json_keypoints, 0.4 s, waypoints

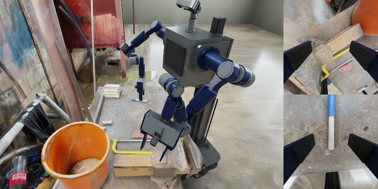R 213 -216 54, 0 0 -100, -50 -87 0, 74. L 387 402 211, 27 1 -96, 62 -77 16, 86. Camera 582 817 820, -28 -78 -56, -94 34 0
{"right": {"points": [213.2, -216.3, 173.6, 236.5, -175.2, 53.7, 189.8, -257.1, 53.6]}, "left": {"points": [354.1, 400.4, 326.9, 419.5, 361.4, 220.1, 353.6, 442.6, 202.7]}}

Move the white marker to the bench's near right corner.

{"right": {"points": [211.1, -214.4, 138.8, 227.5, -185.7, 19.0, 195.1, -242.1, 18.7]}, "left": {"points": [354.2, 400.5, 326.9, 419.6, 361.5, 220.1, 353.5, 442.5, 202.7]}}
